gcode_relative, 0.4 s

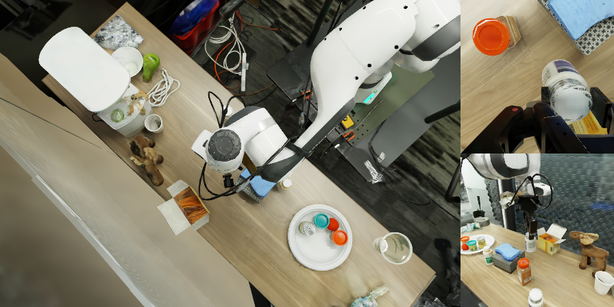R 596 -28 167, -1 -1 -100, 47 88 -1, 39. Camera 677 96 1165, -12 -15 -98, -78 62 0

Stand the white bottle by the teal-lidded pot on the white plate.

G91 G1 X-5.1 Y44.0 Z11.1 A0.0 B0.0 C0.0 S0.0
